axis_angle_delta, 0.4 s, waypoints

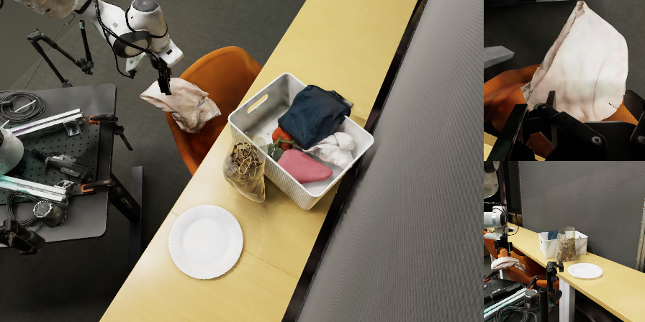R 535 261 76, 0 0 -100, -1 100 0, 88. Camera 743 -562 1059, 3 45 -89, 100 -7 0

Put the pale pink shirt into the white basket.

position: 0.3 0.1 -2.3; rotation: 0.18 -0.80 -0.57 0.2
